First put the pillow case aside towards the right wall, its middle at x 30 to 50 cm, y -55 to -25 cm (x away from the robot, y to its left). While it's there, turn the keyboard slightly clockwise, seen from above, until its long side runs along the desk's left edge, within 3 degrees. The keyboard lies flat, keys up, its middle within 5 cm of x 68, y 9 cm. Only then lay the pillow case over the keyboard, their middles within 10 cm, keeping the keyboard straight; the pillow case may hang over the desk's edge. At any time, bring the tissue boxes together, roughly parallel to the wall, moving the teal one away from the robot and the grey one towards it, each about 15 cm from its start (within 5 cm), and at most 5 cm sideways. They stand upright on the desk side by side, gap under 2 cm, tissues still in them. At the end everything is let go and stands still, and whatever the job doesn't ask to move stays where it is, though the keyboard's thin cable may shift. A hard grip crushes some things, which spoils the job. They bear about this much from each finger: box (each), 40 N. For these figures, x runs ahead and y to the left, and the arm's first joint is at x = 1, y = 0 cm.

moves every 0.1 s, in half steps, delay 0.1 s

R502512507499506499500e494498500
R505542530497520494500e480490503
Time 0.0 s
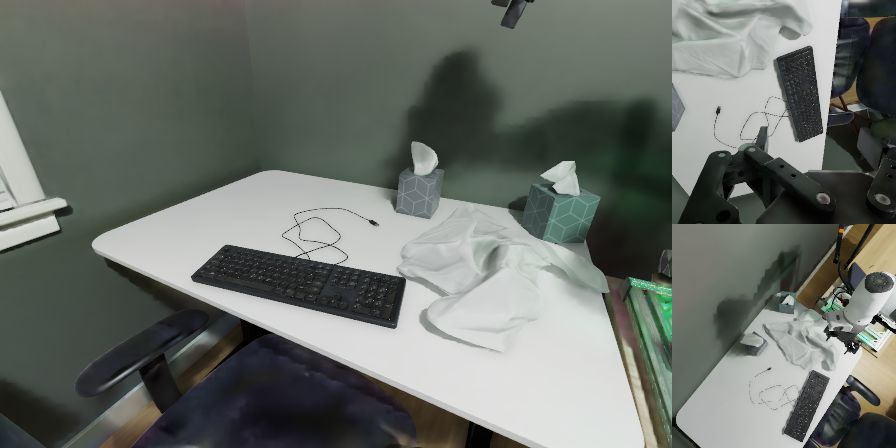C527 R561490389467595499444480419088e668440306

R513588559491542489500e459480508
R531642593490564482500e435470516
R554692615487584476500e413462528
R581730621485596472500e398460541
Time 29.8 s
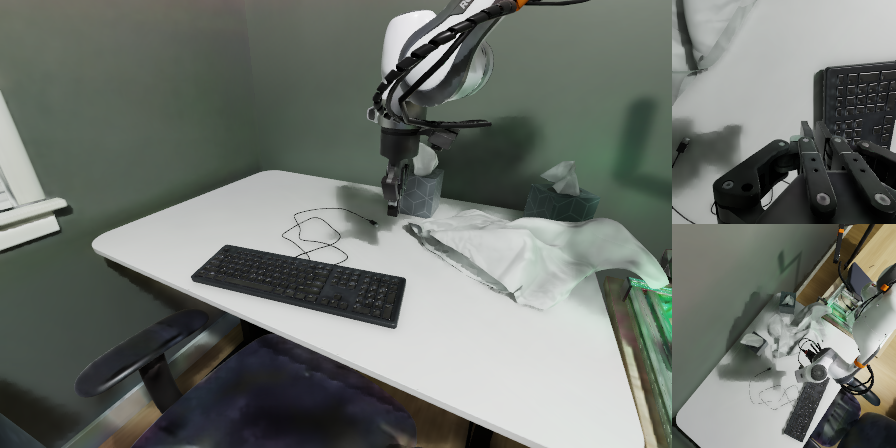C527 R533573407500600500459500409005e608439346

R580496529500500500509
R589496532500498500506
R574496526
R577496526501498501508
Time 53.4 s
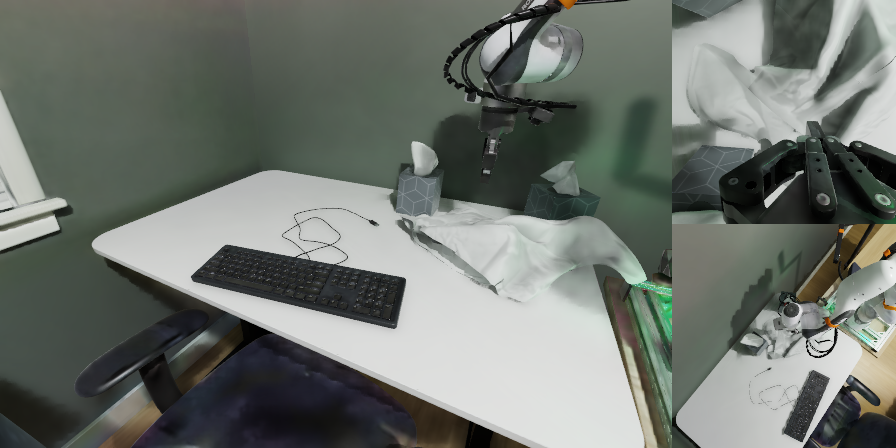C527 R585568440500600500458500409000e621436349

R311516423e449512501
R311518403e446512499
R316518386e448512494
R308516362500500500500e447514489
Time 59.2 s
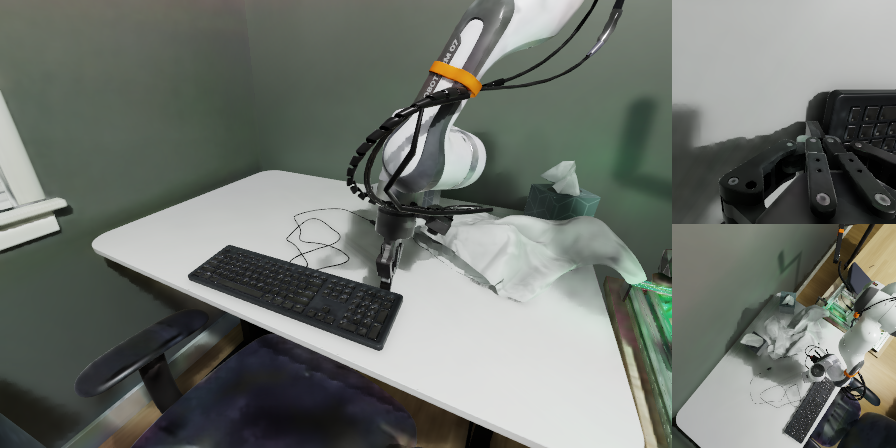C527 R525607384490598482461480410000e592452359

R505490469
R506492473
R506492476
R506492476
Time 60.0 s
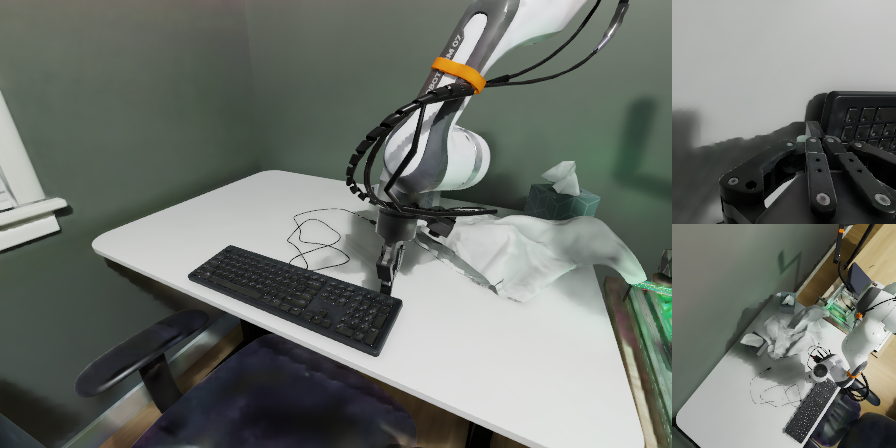C527 R525606380490598482460479411000e592451357

R506498506
R505500510
R503500511
R500500511
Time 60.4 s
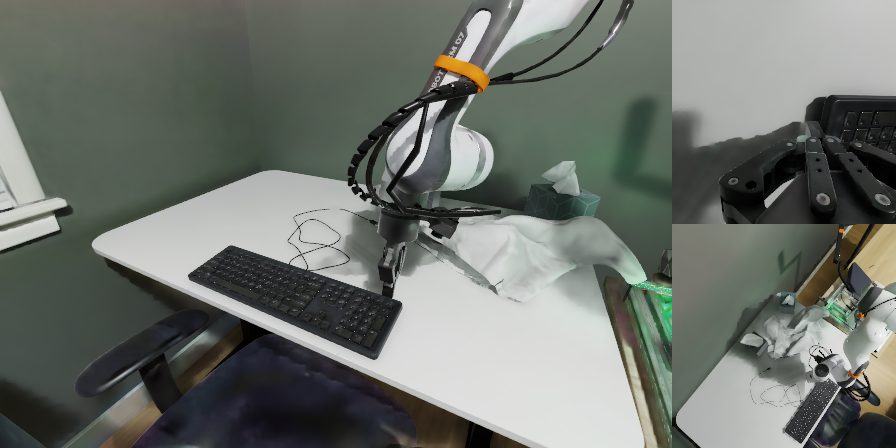C527 R525606379490598482460479411000e592450356

R499498510
R497498506
R494498503
R496500502
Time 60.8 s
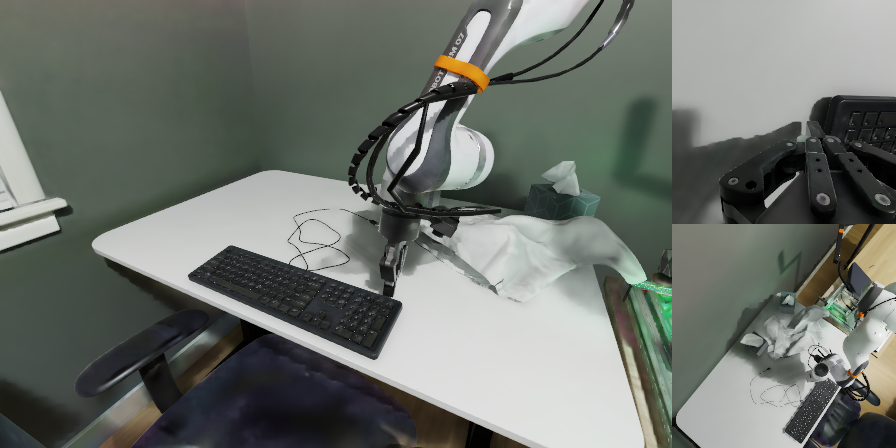C527 R526606380490598482460480410000e592450356

R496500502
hold
hold
hold
hold
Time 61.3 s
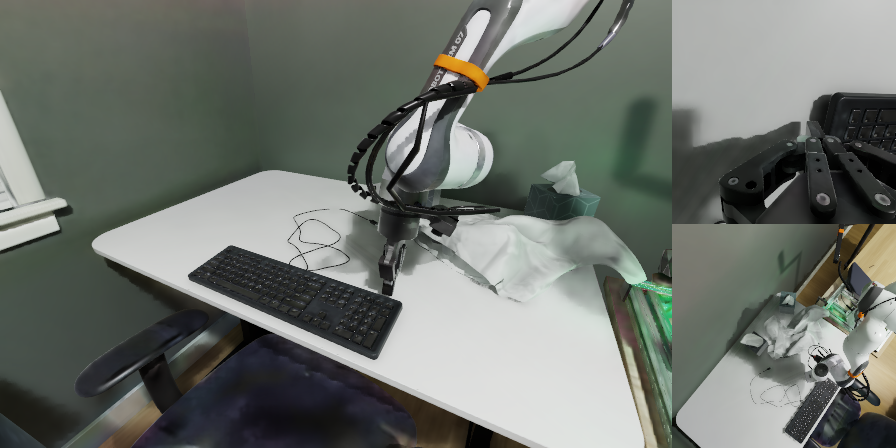C527 R525606380490598482460480410000e592450356

hold
hold
hold
R509484517
R519468535
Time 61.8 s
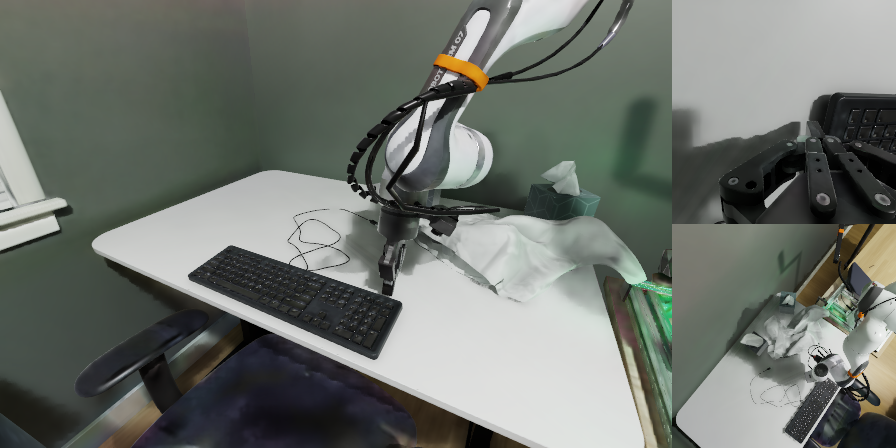C527 R525605380490598482461479410000e593450356

R525430546
R531396551501500499500
R531368549515500493532
R532354542529498484532
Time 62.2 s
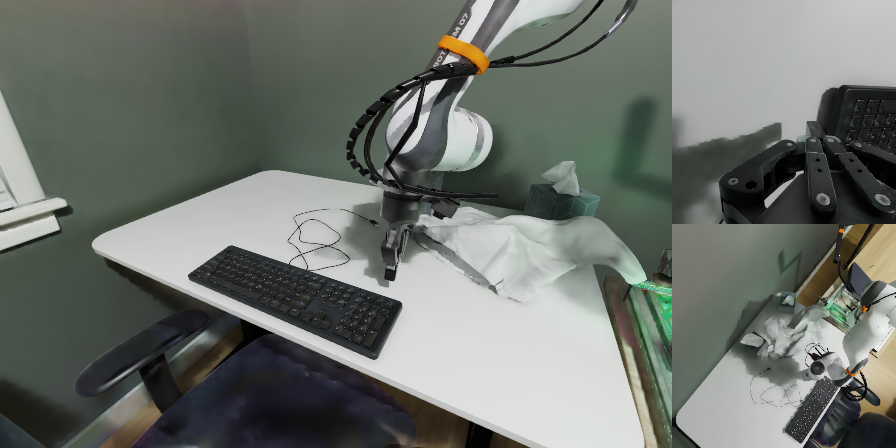C527 R527596388490598482460479411002e598446352

R532364527535500481540
R530380512533502482536
R527424501522504488527
R527460498515504493517
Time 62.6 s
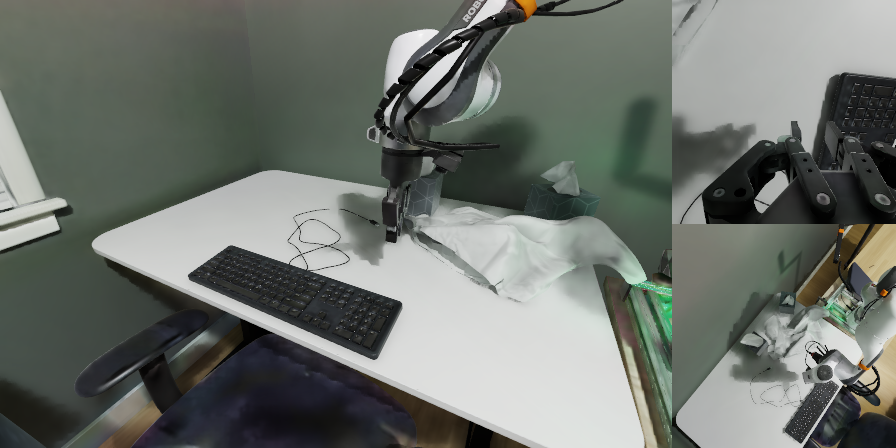C527 R529577392498600496461496408041e606439344

R524488501508504494507
R523502502507502496500
R517504502506502497500
R514504502506502497500
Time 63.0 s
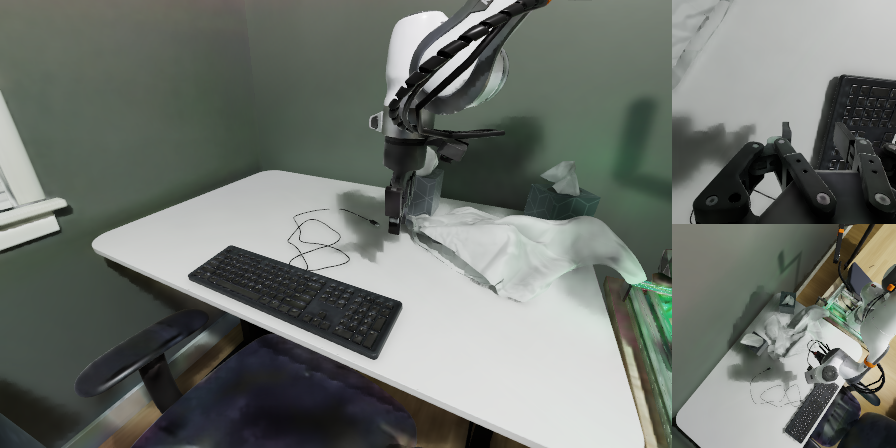C527 R531575392499600498460498408048e609437342

R508500500
R503498500
hold
hold
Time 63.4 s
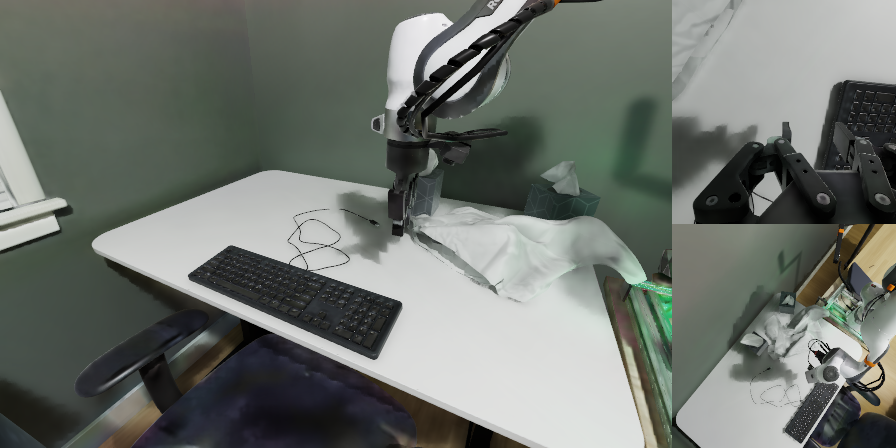C527 R532575392501600499459500409048e609437341

hold
hold
hold
hold
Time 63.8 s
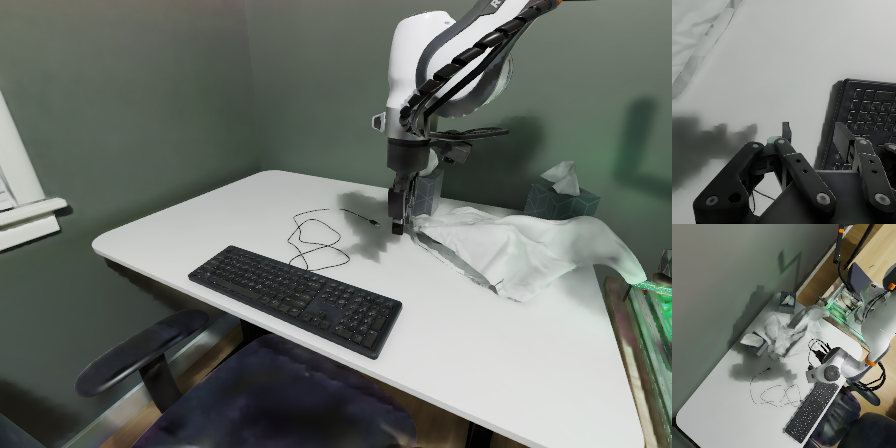C527 R532575392500600500459500409048e610437341

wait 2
R510500515e502500504
R538496556e510500512
R584490612500502500500e523498522
R639482667e538496530
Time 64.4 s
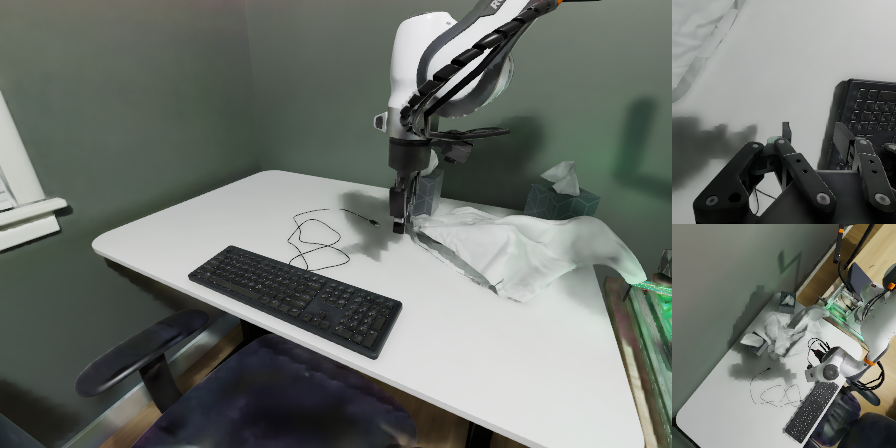C527 R535575397500600500458500409048e612437342

R691474703499502499500e550496534
R650478647e540496524
R669474635496500499500e543496519
R679472620e544496514
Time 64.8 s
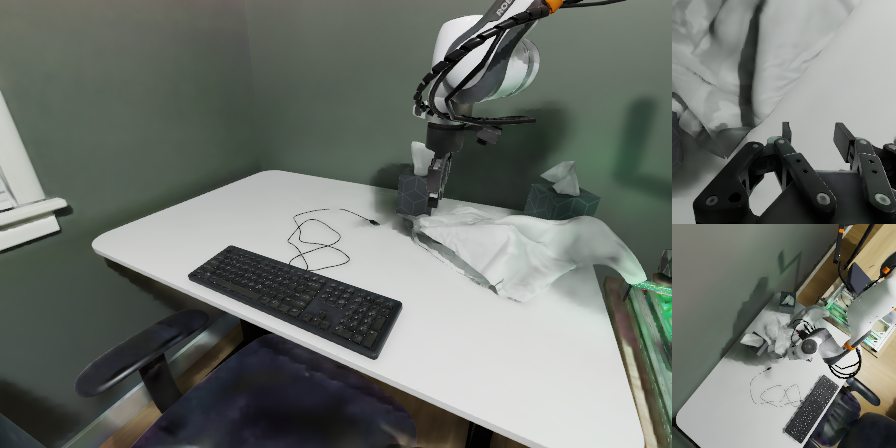C527 R562573424500600502455502411048e618436347

R700468615494498500500e548496513
R697470601e546496510
R647476565494500503500e533498506
R574482529494498503500e517498502
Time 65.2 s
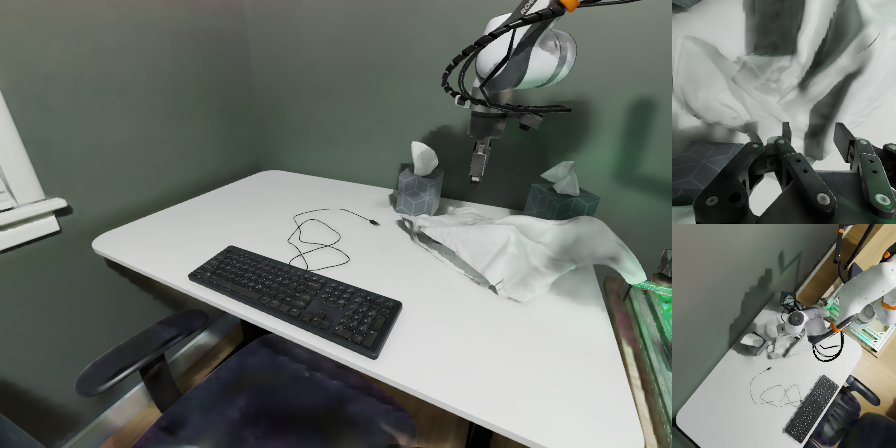C527 R593569441502600503454503411048e624435348

R516490504493496504500
R484492493493496504500
R481494493493496504500
R484494493493498504500
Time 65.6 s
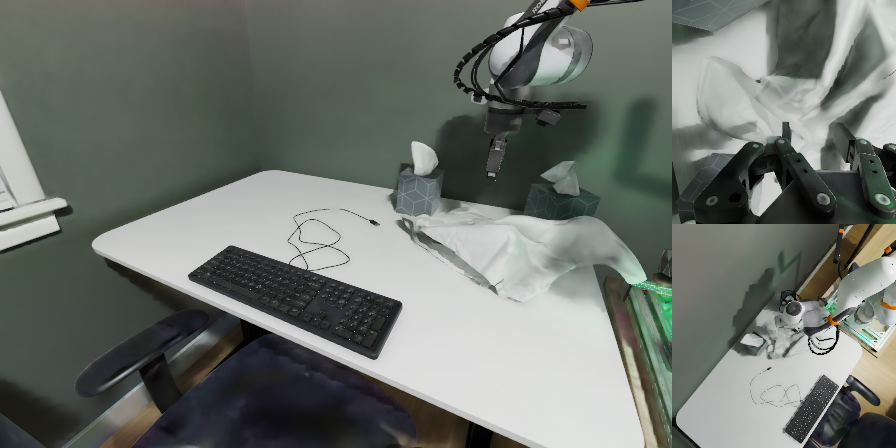C527 R596569443502600503454503411048e626435348

R489494495493498504500
R489494497494498503500
R492496500
R496498502
